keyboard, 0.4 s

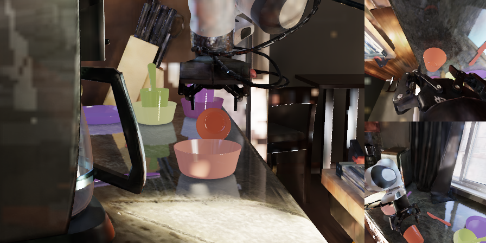R 70 199 1179, 6 86 51, -99 -1 12, 89. Camera 271, 0 19 98, 100 0 0

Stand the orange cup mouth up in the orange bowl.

> f1 w1 x1
